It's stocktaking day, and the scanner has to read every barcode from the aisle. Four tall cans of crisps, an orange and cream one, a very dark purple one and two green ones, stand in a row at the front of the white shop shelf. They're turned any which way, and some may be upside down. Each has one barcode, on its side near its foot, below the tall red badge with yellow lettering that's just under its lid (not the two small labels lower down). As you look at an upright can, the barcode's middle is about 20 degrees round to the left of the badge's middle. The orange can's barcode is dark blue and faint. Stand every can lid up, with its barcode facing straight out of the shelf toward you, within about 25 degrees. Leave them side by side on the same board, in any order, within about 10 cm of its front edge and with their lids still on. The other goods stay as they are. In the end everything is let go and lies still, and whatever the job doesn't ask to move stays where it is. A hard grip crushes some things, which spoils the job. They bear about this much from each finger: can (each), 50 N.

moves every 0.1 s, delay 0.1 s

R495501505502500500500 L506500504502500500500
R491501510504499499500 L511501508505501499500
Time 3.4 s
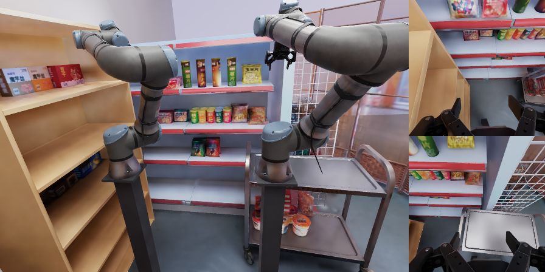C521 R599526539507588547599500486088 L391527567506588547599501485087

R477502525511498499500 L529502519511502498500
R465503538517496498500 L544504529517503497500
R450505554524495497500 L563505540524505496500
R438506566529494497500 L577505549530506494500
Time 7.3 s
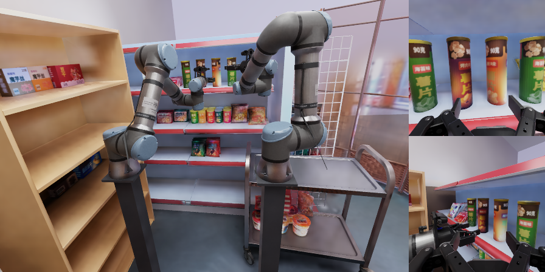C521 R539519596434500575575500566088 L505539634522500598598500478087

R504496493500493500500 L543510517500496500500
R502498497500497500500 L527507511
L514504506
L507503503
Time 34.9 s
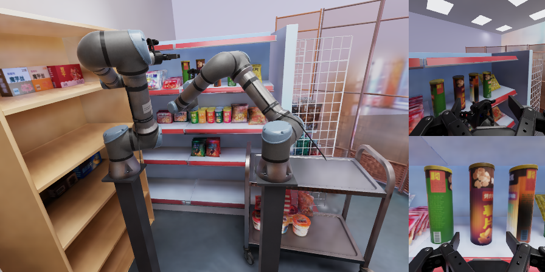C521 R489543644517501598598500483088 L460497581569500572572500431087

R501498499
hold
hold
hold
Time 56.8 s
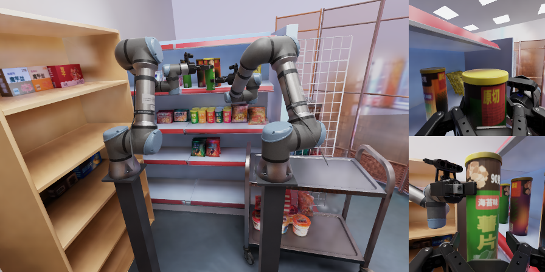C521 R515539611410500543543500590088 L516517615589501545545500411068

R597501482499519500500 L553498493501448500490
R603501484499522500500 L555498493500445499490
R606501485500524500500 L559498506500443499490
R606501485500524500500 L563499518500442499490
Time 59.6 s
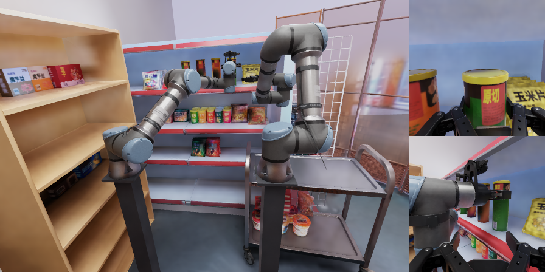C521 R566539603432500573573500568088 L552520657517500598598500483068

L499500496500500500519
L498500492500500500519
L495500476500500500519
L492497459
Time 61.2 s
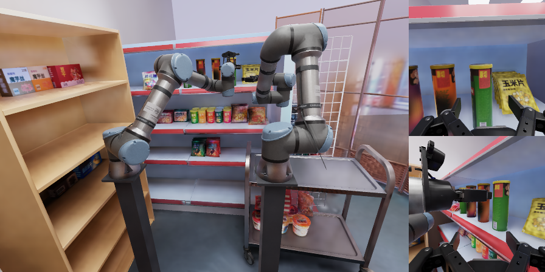C521 R566539604432500573573500568088 L546520629517500599599500483087

hold
hold
hold
hold
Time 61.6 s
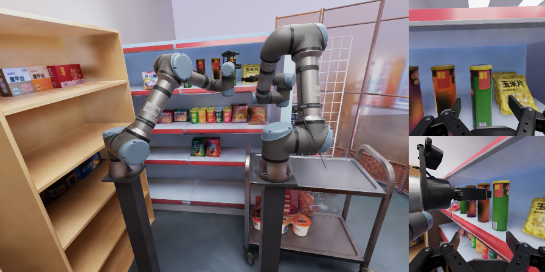C521 R566539604432500573573500568088 L546519629517500598598500483087

hold
hold
hold
hold
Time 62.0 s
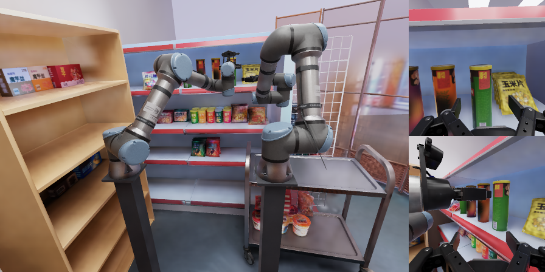C521 R566539604432500573573500568088 L546519629517500598598500483087

hold
hold
hold
hold
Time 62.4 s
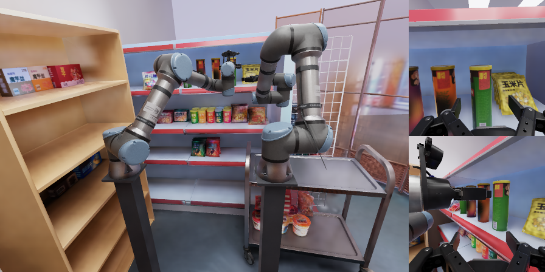C521 R566539604432500573573500568088 L546519629517500598598500483087

hold
hold
hold
hold
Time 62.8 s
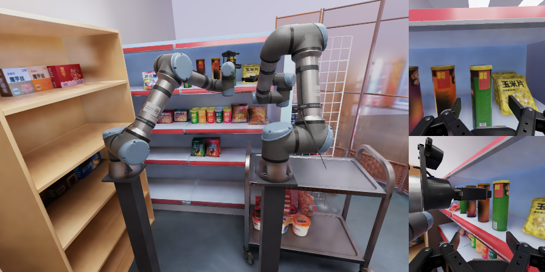C521 R566539604432500573573500568088 L546519629517500598598500483087

done
